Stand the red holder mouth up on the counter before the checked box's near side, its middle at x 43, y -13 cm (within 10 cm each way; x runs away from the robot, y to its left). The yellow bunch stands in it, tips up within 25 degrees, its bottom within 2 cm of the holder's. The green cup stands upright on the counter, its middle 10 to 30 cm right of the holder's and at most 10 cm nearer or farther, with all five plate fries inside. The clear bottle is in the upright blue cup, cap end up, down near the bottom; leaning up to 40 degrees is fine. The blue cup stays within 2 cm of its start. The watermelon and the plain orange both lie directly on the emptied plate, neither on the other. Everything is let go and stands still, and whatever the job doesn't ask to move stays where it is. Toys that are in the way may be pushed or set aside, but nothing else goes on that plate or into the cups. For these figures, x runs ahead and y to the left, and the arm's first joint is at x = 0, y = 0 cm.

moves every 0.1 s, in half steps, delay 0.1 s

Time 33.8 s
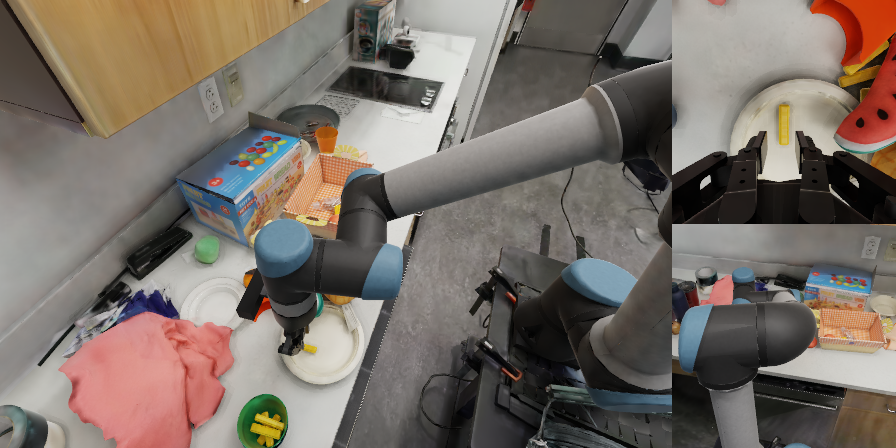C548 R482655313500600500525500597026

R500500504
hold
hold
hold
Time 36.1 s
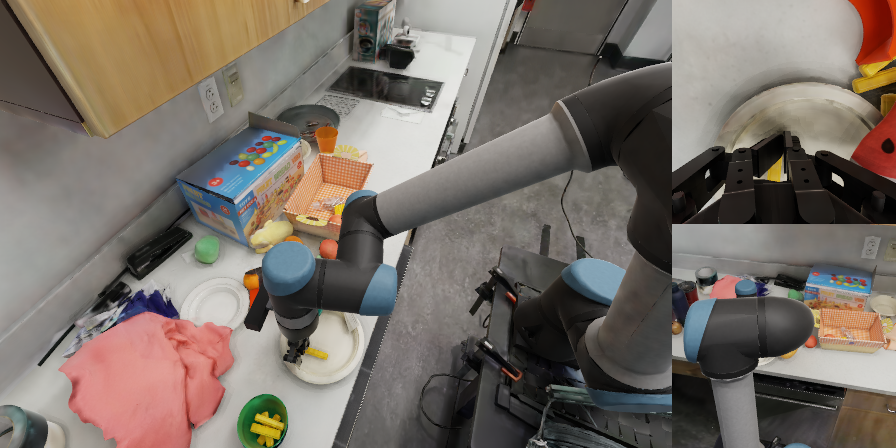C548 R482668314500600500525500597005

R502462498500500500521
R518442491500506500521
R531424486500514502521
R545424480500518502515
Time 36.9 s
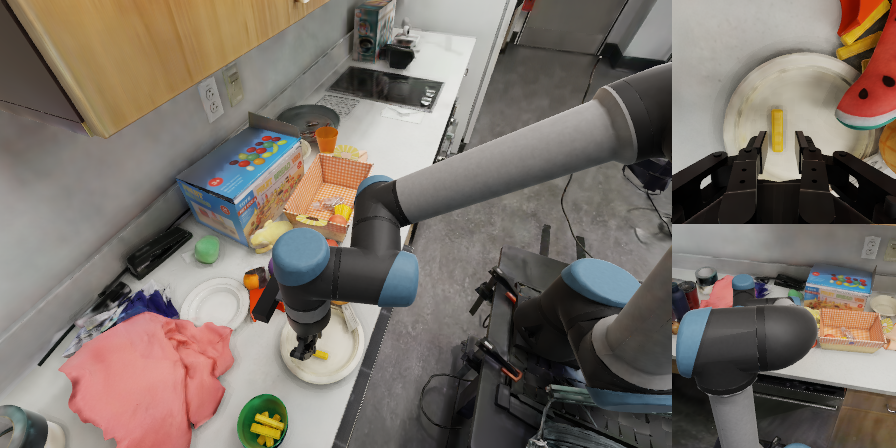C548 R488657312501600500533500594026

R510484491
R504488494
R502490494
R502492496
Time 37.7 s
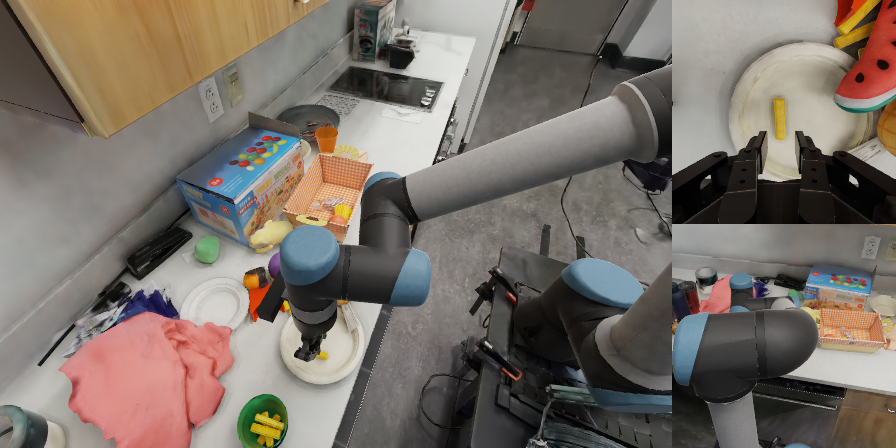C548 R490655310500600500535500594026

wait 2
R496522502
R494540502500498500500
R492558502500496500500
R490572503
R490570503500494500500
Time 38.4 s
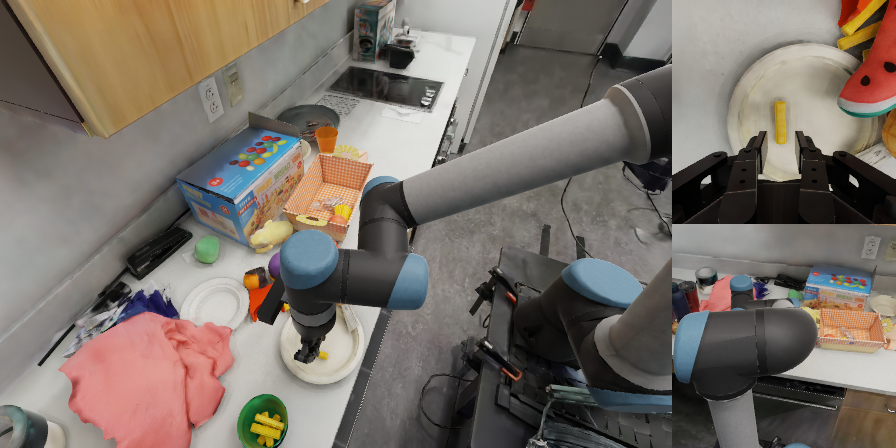C548 R489659310500600500534500594026

R492564502
R494552502
R496540502
R498528502
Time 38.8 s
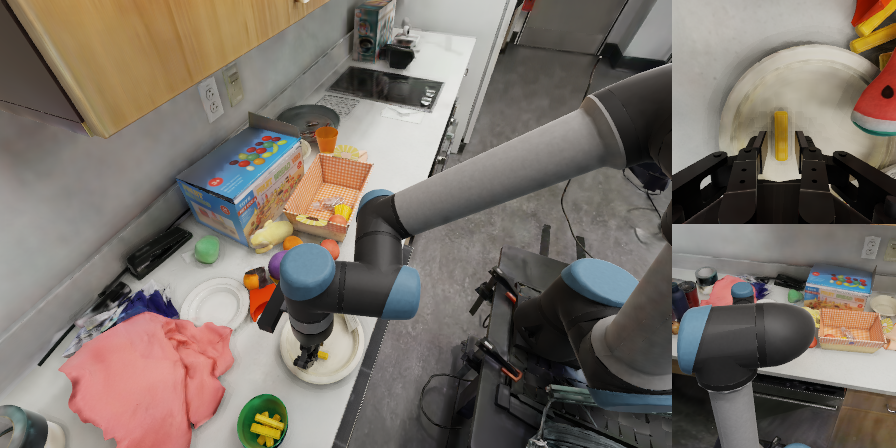C548 R488666310499600500532500595026

R500520502
R500514502
R500510502
R500508502500500498474
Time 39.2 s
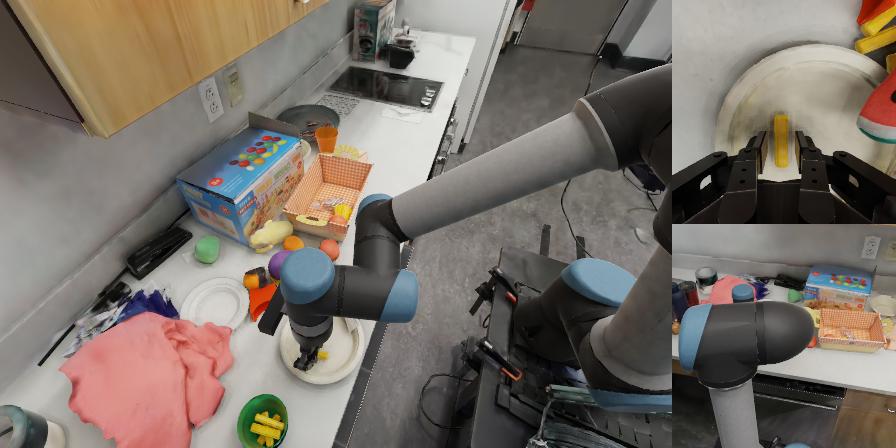C548 R488667310499600500532500595026

R500508502500500498474
R500506502500500498474
hold
R500500502500500500484
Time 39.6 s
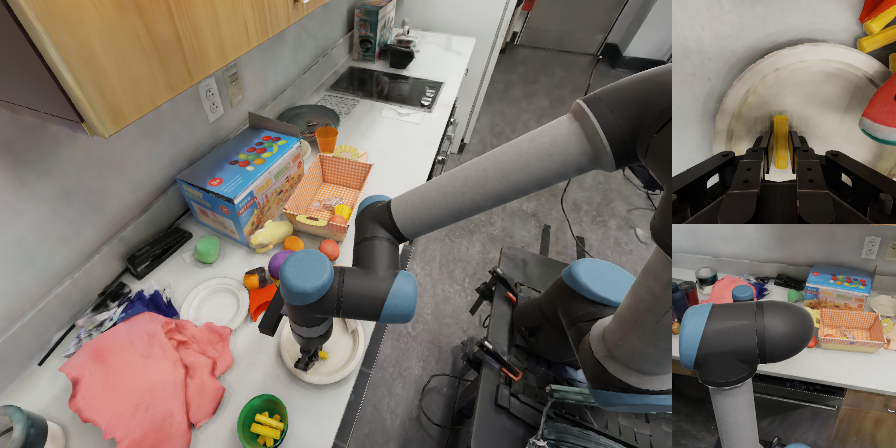C548 R488668310500600500532500595012

R500500502500500500488
R500500502500500500488
R498474498500500500488
R496446492
R478410459
R458380426
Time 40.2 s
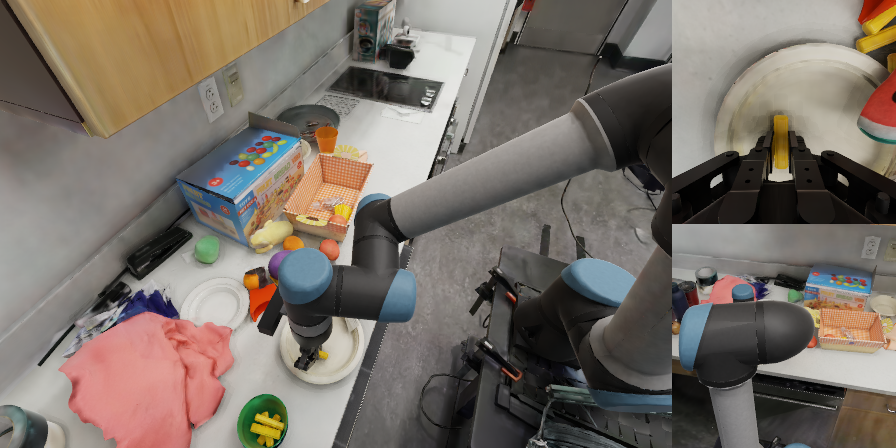C548 R488666310501600500532500595012

R440362391
R429352368
R422348352
R419348344
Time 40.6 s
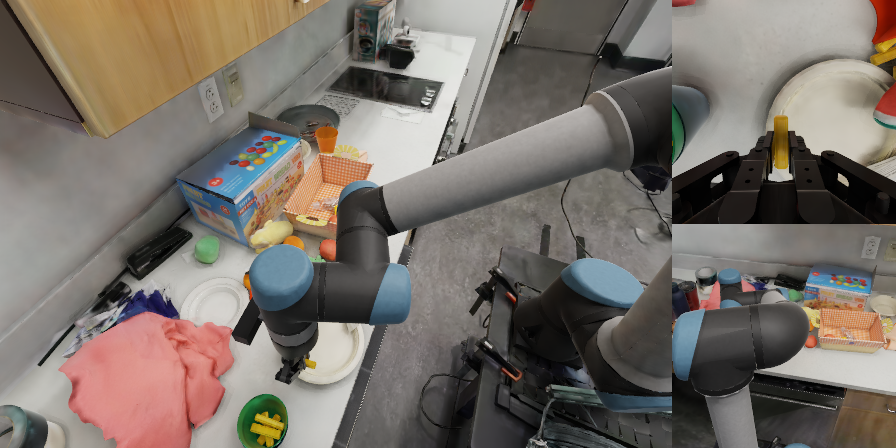C548 R482652299501600500532500595012

R424384354
R433420365
R453486402
R470538436
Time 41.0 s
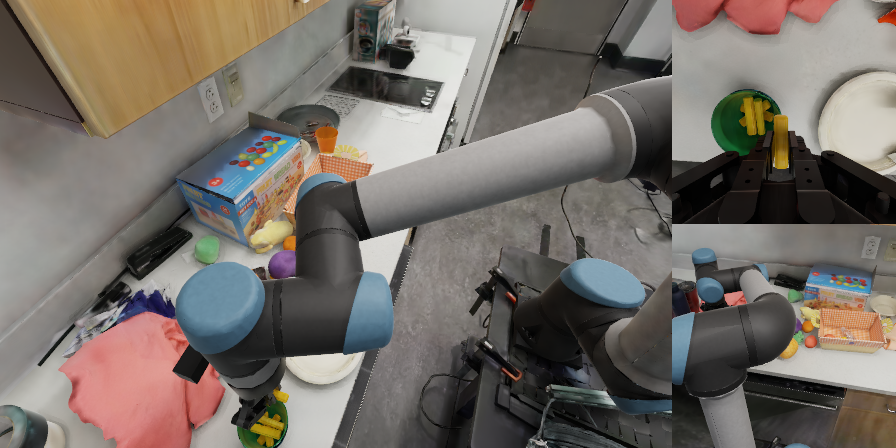C548 R471637281500600500532500595012

R484564463
R491572480
R497562490
R500550494
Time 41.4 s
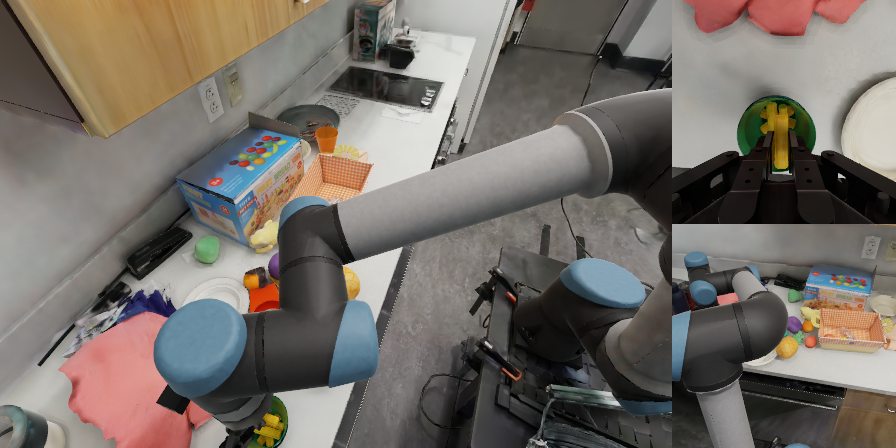C548 R469645277500600500532500595012

R502532496
R502520496
R502510496500500500514
R502504496500500500507
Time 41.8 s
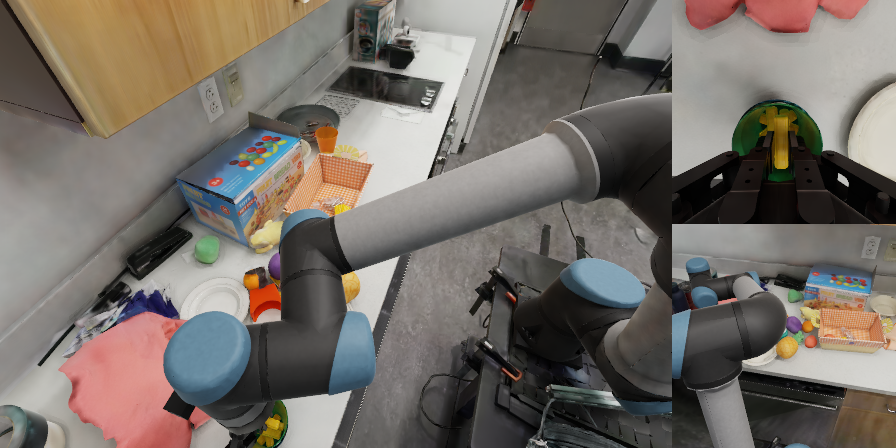C548 R469648276500600500532500595012

R502502496500500500507
R502500498500500500507
hold
hold
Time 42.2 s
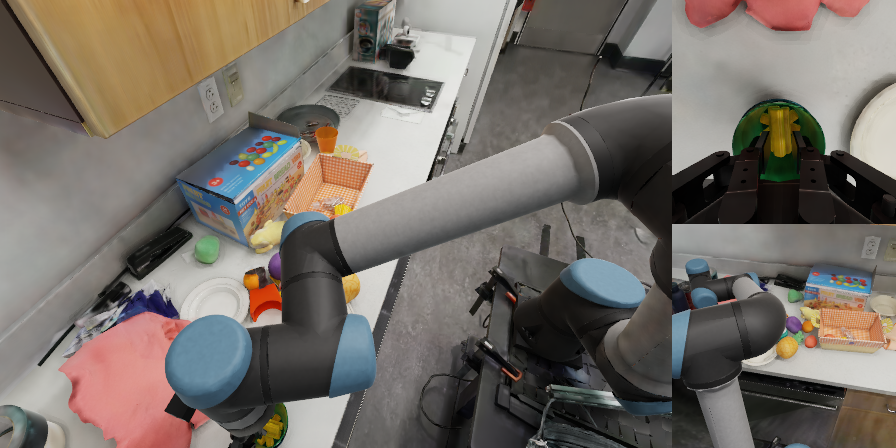C548 R470649276500600500532500595019

hold
hold
hold
hold
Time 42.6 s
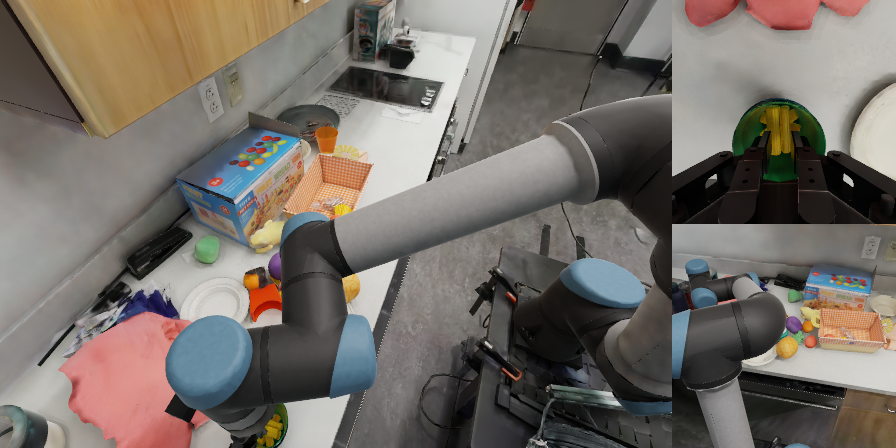C548 R470649276500600500532500595019

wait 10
R498470504500500500505
R500444506500500500505
R506400528488500505505
R511364547476500509505
R513398557470500510500
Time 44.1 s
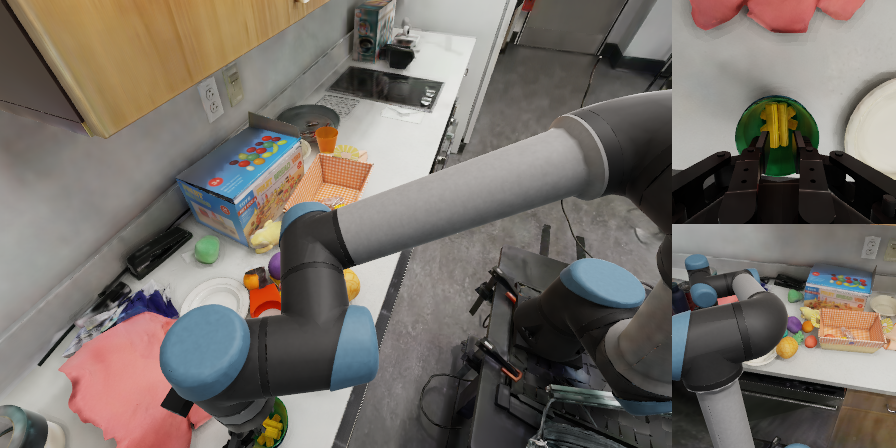C548 R470641278500600498532502595024

R513442559467500512500
R510512544474500507500
R508568528482500505500
R503586514490500503500
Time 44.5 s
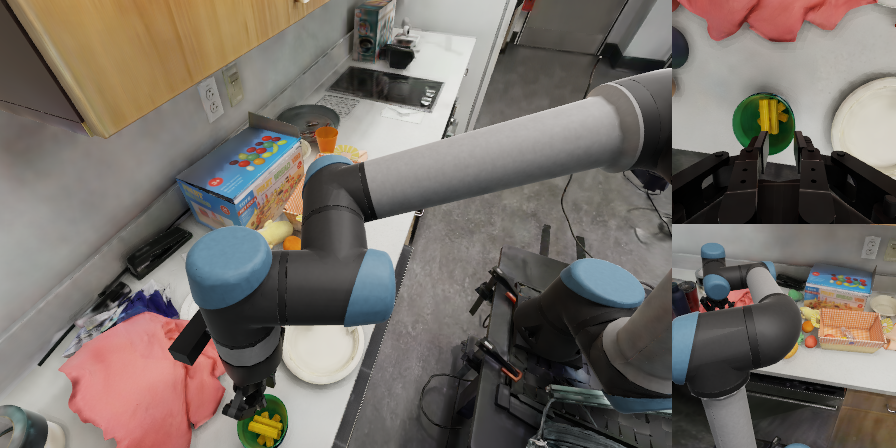C548 R471634283496599487531514594024

R502588506
R502576502
R502562500
R502544500
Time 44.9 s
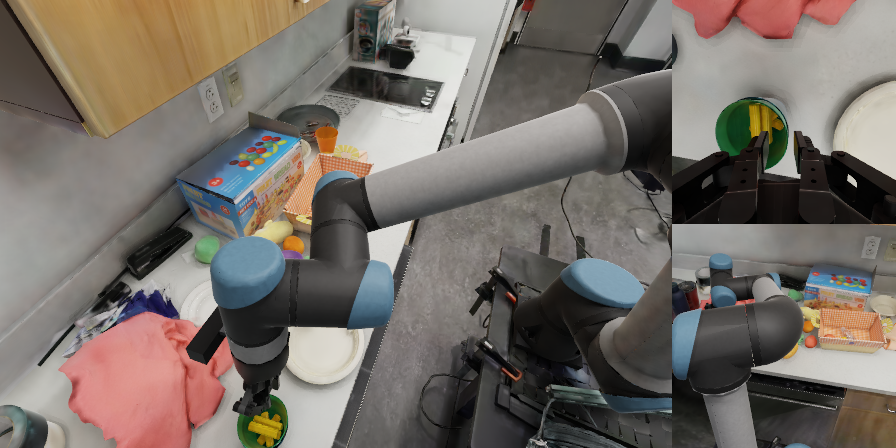C548 R471643284494598484531517593024

R500532500
R500522500
R500516500
R502514500500502498476
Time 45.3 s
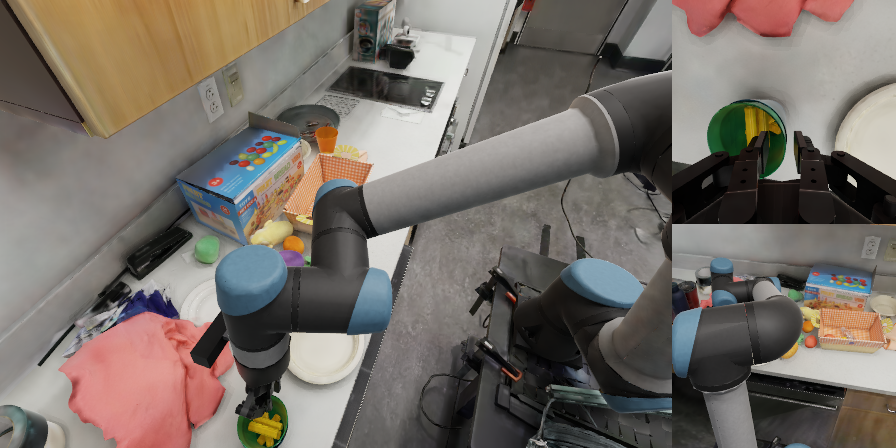C548 R471646284494598484531517593024

R502512500500502498476
R502512500500502498476
R502508500
R500506500500500500485
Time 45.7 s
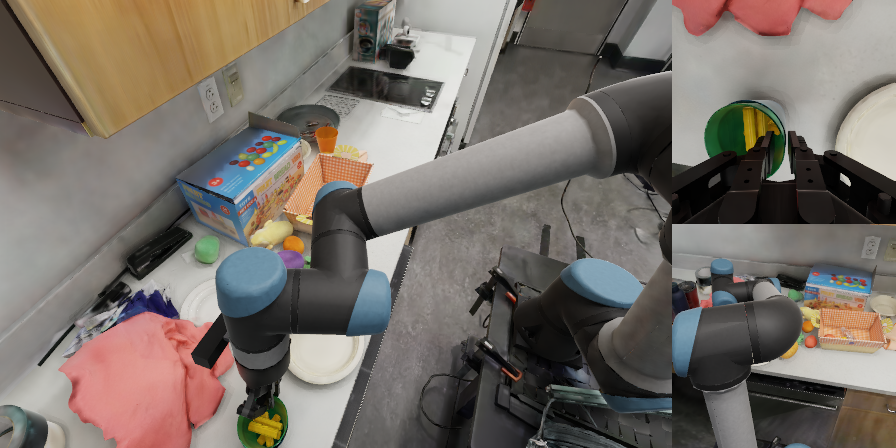C548 R471647284495598484532517593009

R500502500
hold
hold
hold
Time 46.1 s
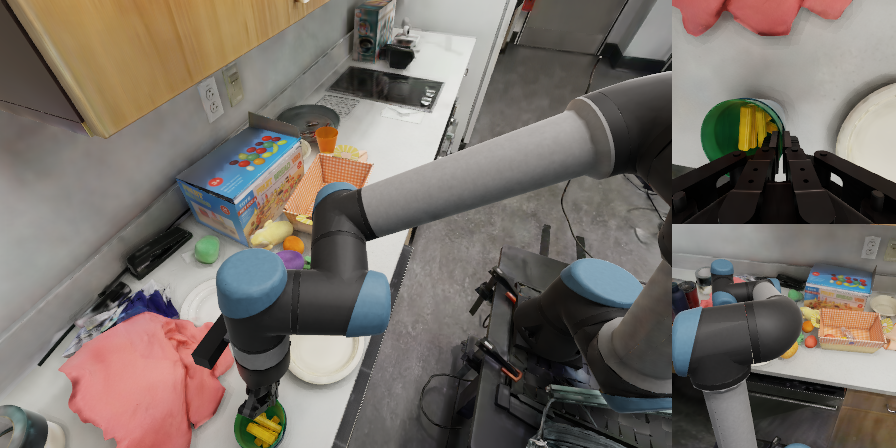C548 R471648284494598483532517593004

R502474502
R502448502
R502412502
R500378502
R498366500
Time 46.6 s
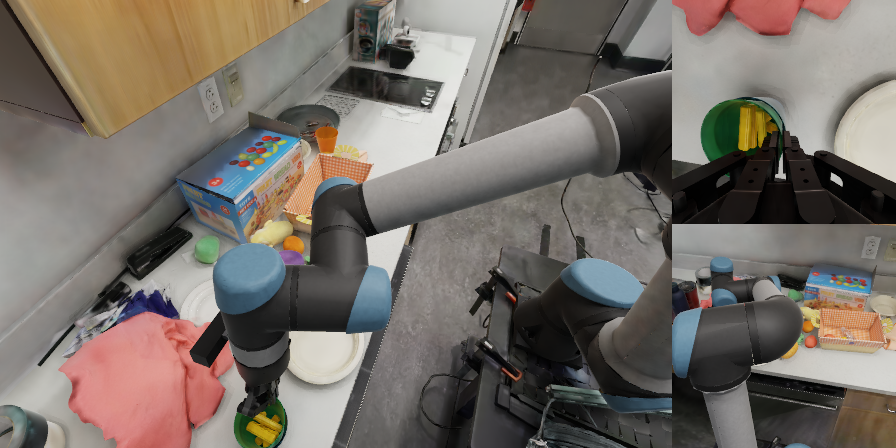C548 R472642284495599483532517593004

R498362500
R498392500
R500422500
R500450500
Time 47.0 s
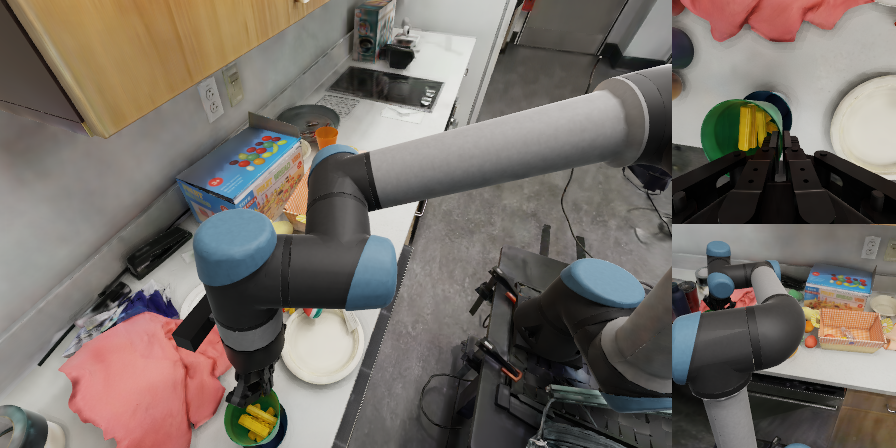C548 R472629284496599483532517593004

R500468500
R500476500
R498480500
R498482500
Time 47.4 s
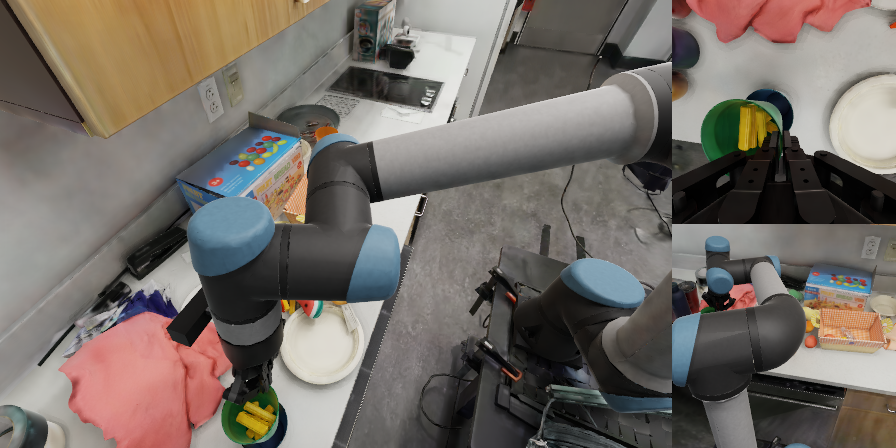C548 R472627284495599483532517593004

R498488500
R500494500
hold
hold
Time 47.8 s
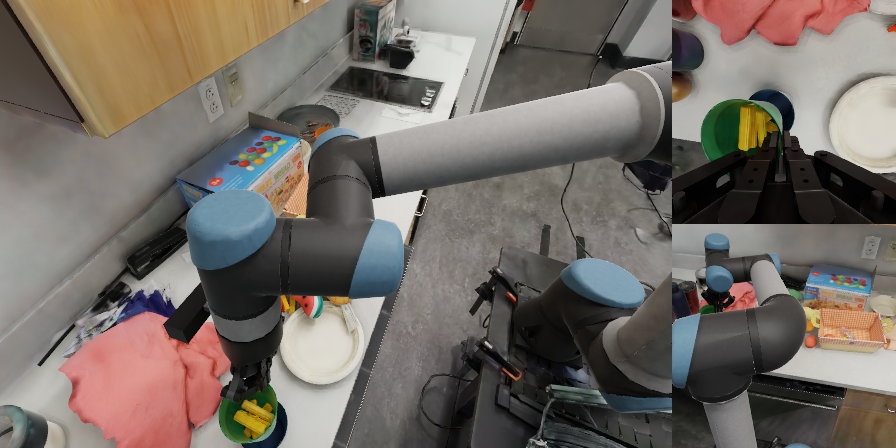C548 R471625284494598483531517593004

hold
R500504500
R500504500
R500504500
R500504500
R500504500
R500504500
R500504500
R500504500
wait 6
R513496523500508500497
R526492545502514498497
R551484587502528498497
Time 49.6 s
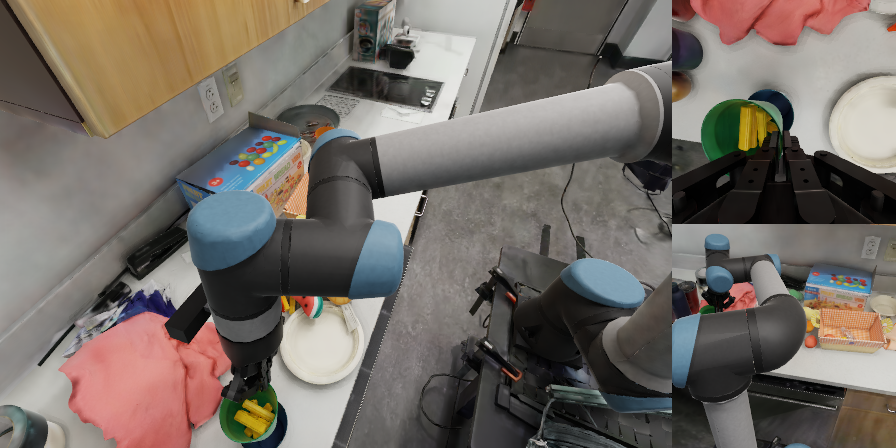C548 R472626286495599484533517593004

R571476624504540498497
R588470653504550498497
R599468671504556498497
R608466680504560496497
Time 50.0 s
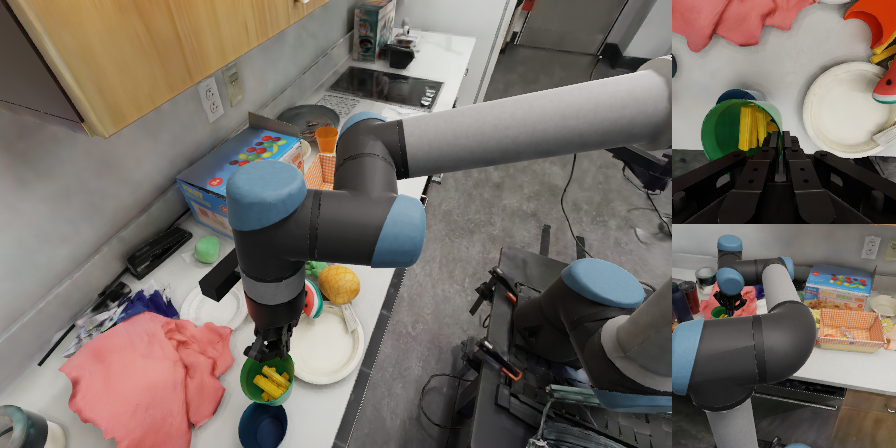C548 R479624298494599486546516588004

R610466686504562496497
R614472688504562496497
R618478688504562496497
R622494686504562498497
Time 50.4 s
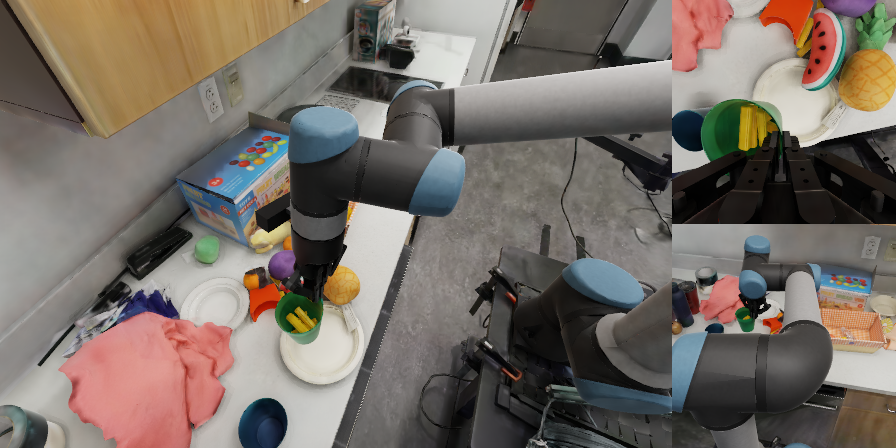C548 R493620323492599489569513572004

R624506684504562498497
R626518679504562500497
R626526679504564500497
R628532677504564500497
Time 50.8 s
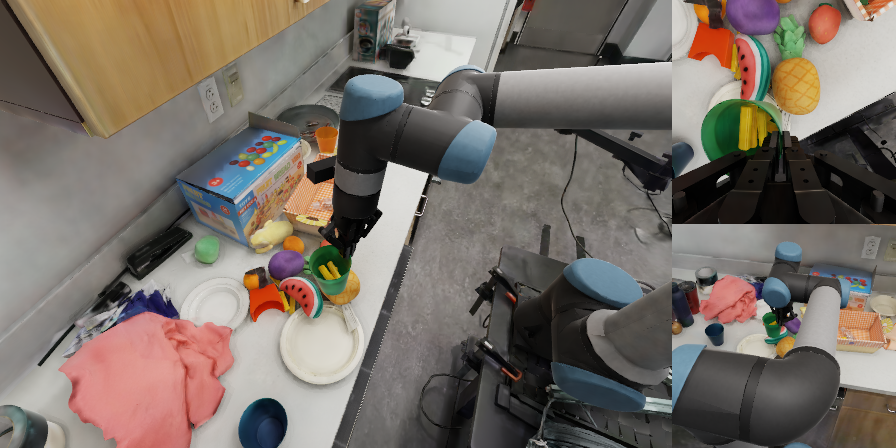C548 R508622346491599493585511552004

R628534677504564502497
R628536677504562502497
R628536677504562502497
R624536680502562502497
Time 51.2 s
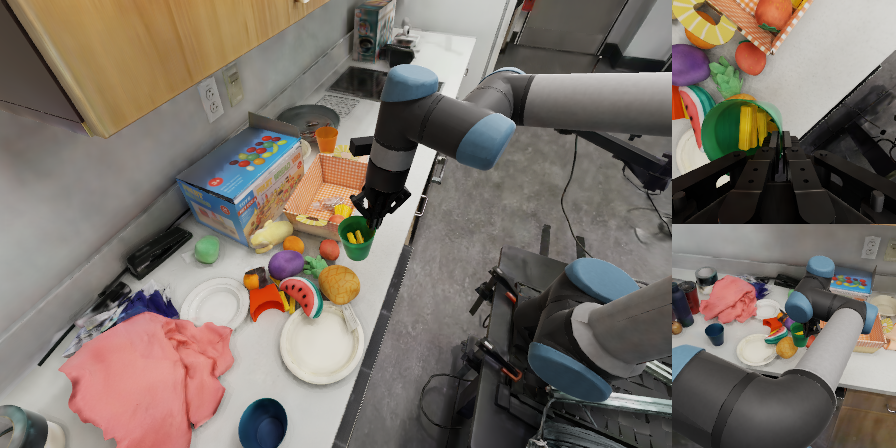C548 R521626364490599496594511531004

R620536682502562504497
R614536684502562504497
R608536688502562506497
R602536691502564506497
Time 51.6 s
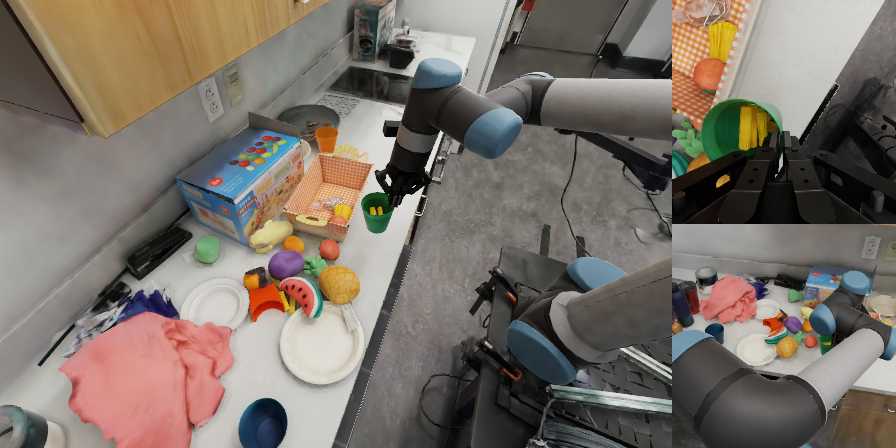C548 R537631389488599500599512503004

R601538693502564506497
R599540695500564506497
R597540695500562506497
R595540697500562508497
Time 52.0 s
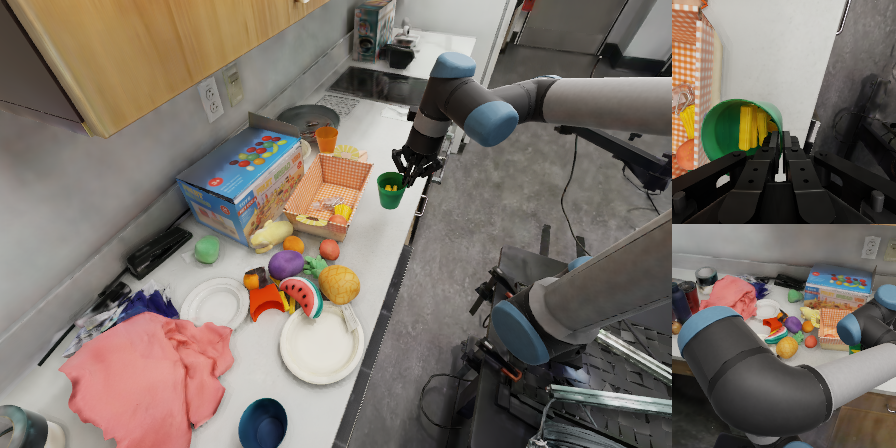C548 R549636412487599504596514477004

R595540697502562508497
R581552672502554506497
R568566645502546506497
R548568602502532504497
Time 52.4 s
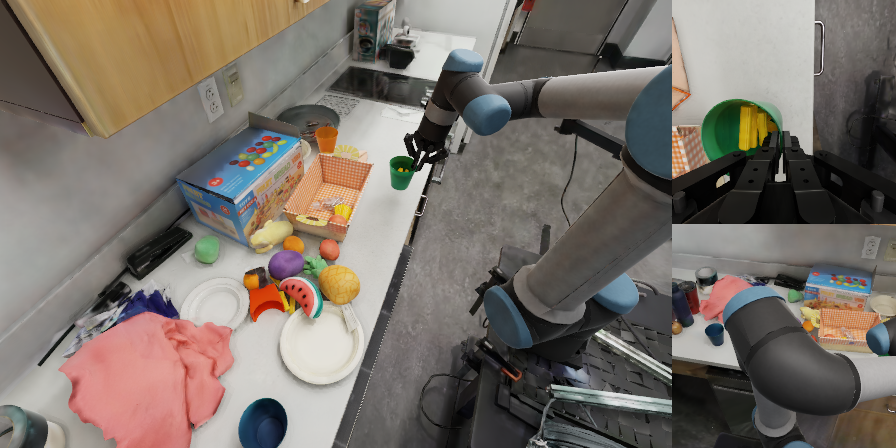C548 R559642434486599508588516454004

R532566566500520502497
R518554539500510502497
R509542522
R505528512
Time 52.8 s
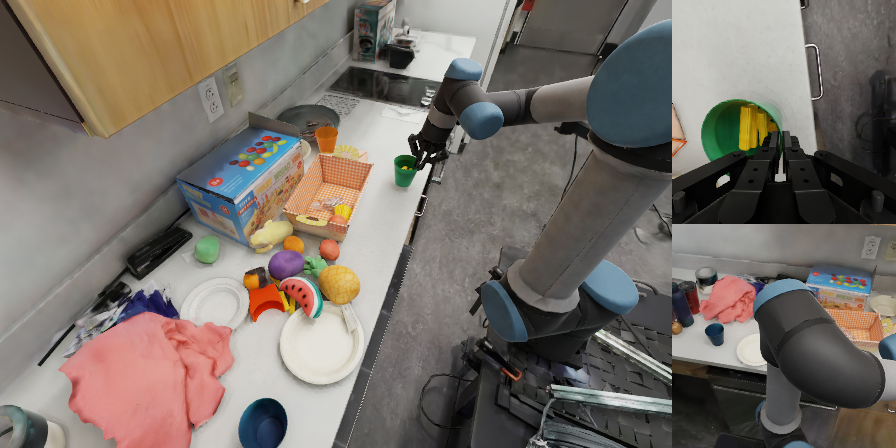C548 R563650442486599509584517448004

R502516506
R502508504
R500504502
R502504500500502500521
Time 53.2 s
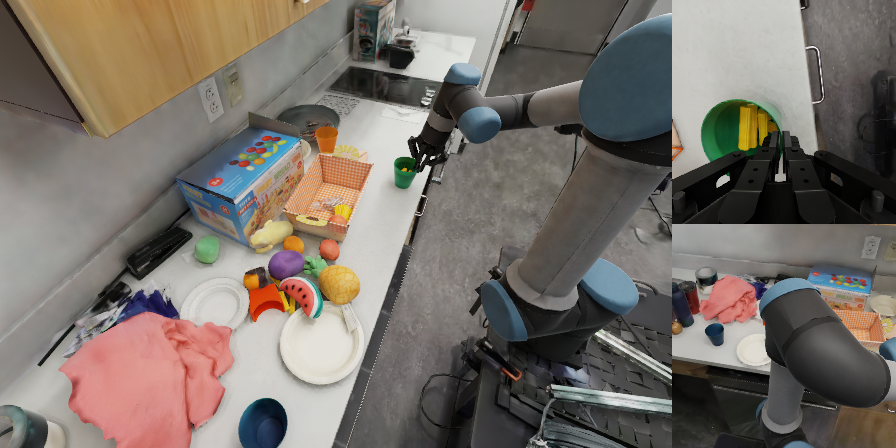C548 R563652443485598509583517447004

R502502498500502500521
R502502498500502500521
R502502498500500500521
R502502498500500500513
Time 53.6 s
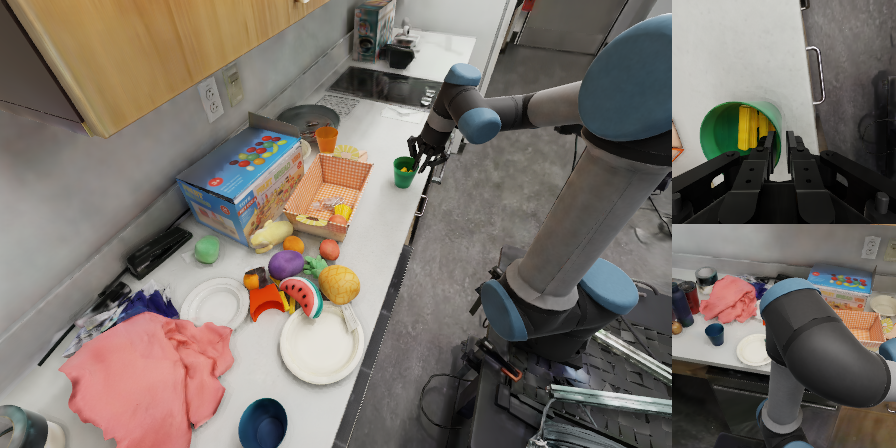C548 R563652443485598510583518447018

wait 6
R496470498
R494444494
R453426481498514498526
R410414467494530496526
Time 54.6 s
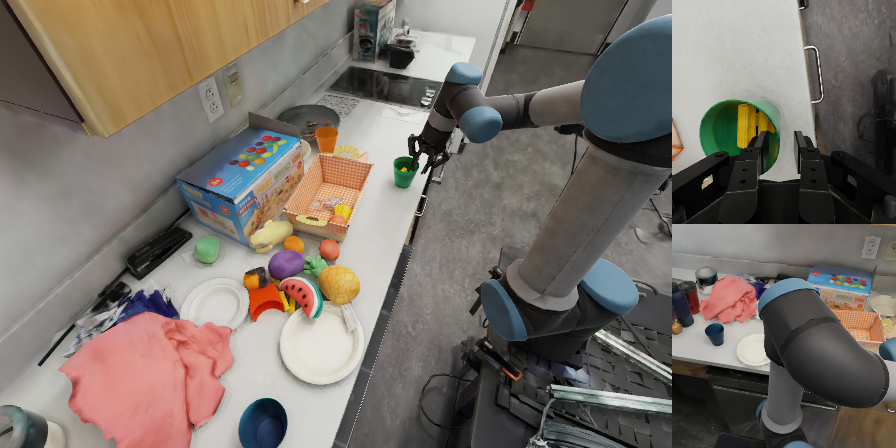C548 R563649442485598509583517447024

R361428453492544494526
R327446443490554493526
R304462437489560491517
R292476433489562491500
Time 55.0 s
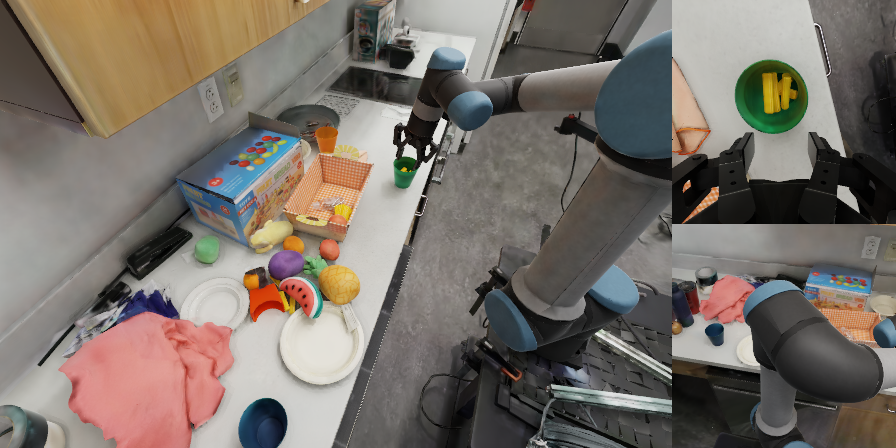C548 R546641437489599508572513432050

R284484432489564491500
R282488430489564491500
R280490428487564491500
R280490428487564491500
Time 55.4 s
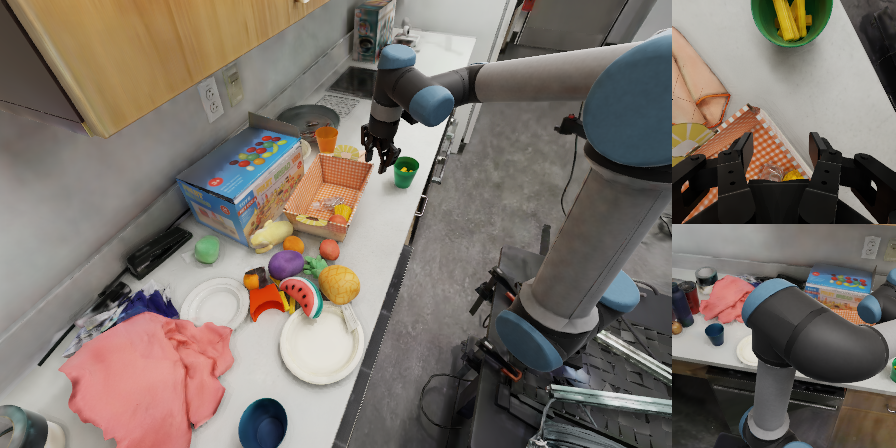C548 R521639429495600505551507414050

R296516433490560493500
R312540438490556493500
R359568452494542494500
R402586465496528496500
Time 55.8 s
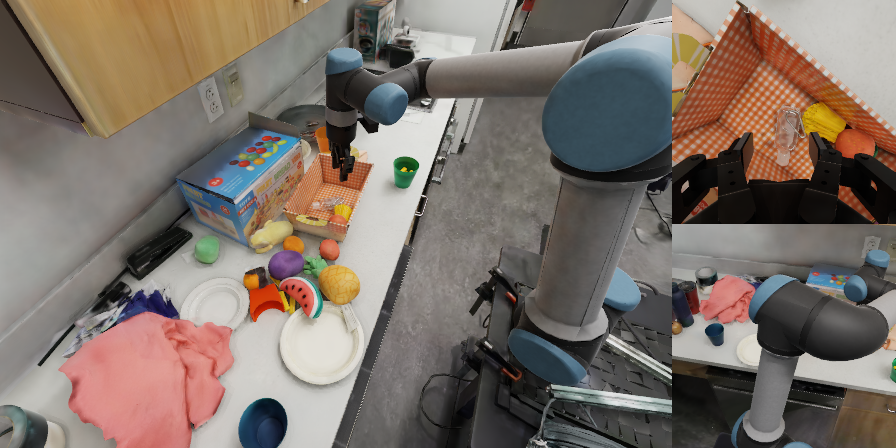C548 R500640422499600502531502405050

R441572477498516496500
R467552488498508498500
R482530493
R488516497
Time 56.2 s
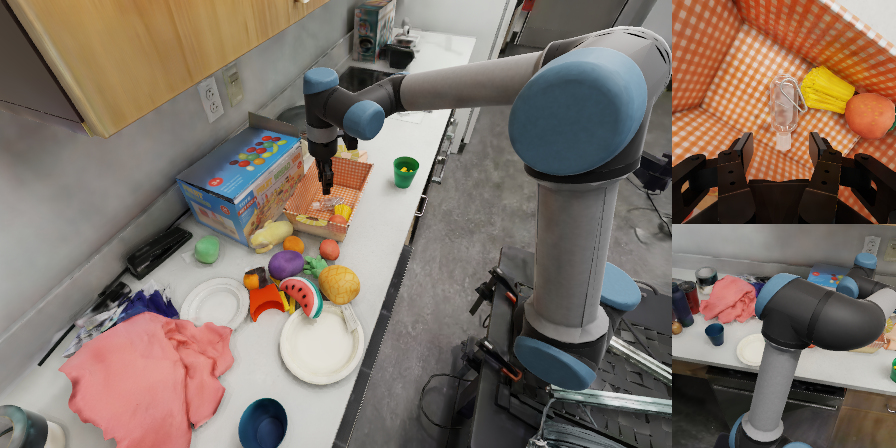C548 R491649419500600500522500402050

R492508496
R492504498
R494502498
R496500498
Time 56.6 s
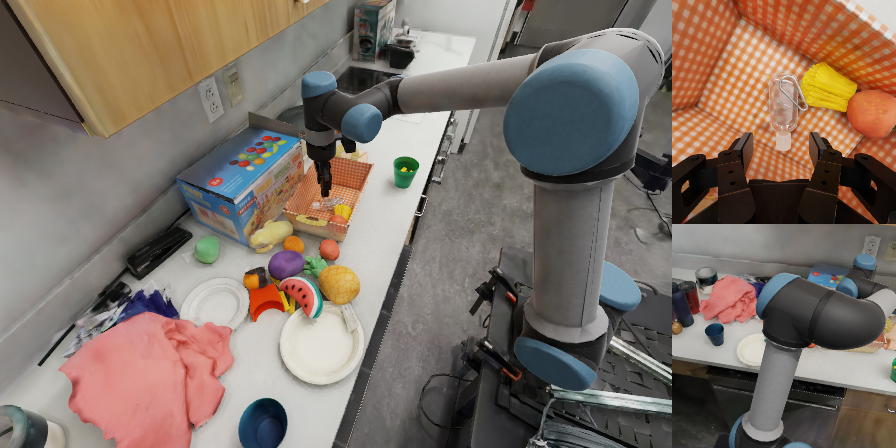C548 R490651419500600500522500402050

hold
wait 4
R502518500503500486500
R504538498507502474500
R504560498508502468500
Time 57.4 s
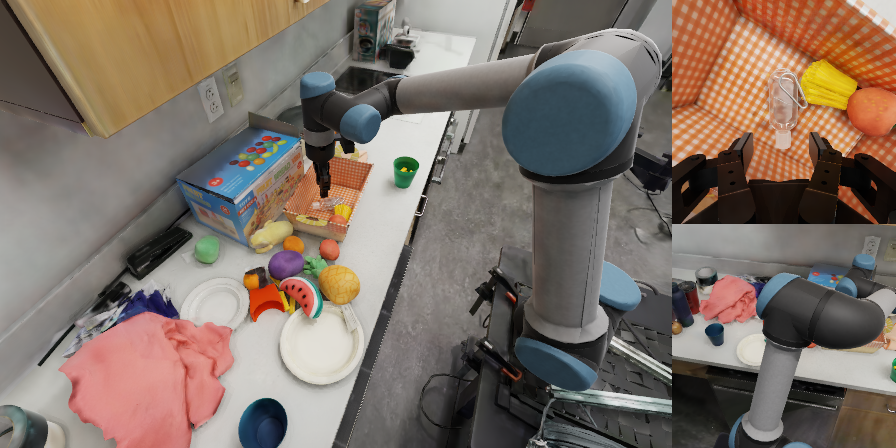C548 R490651419503600500522500402050

R506574498508502468500
R506572498507502476500
R506566498503500484500
R506552500501500490500
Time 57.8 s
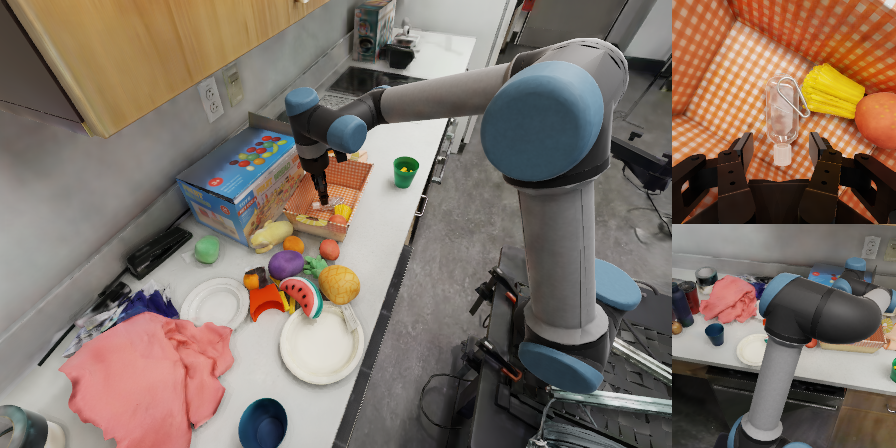C548 R490660418515599503521500402050

R504542500
R504530500
R504520498
R504514498
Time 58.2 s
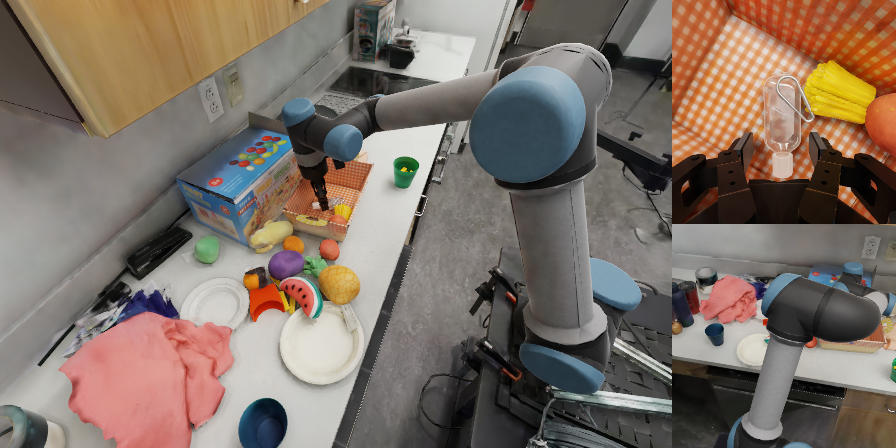C548 R490664419517599504521500402050

R504508498
R504506498500500498460
R504506498500500498460
R504506498500500498460
